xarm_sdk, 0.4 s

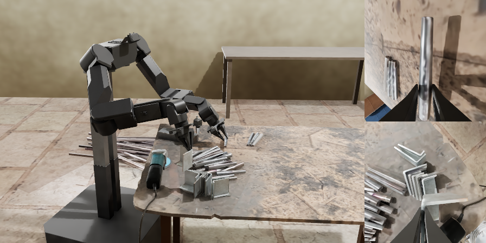R 532 -414 182, 39 -18 -90, -41 -91 1, 4. L 568 73 40, 58 12 -81, -79 -17 -59, 20. Camera 969 -1739 804, -31 89 -34, 94 33 0
right.set_servo_cartesian([532.1, -414.4, 181.7, 179.7, -25.6, -24.3])
right.set_gripper_position(38)
left.set_servo_cartesian([567.8, 72.7, 40.2, -143.9, -0.1, -78.3])
left.set_gripper_position(169)

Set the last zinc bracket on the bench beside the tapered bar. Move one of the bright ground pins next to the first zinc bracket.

right.set_servo_cartesian([529.5, -319.2, 176.9, 179.4, -25.0, -18.0])
right.set_gripper_position(0)
left.set_servo_cartesian([563.1, 62.1, 16.2, -144.5, 0.5, -78.6])
left.set_gripper_position(262)
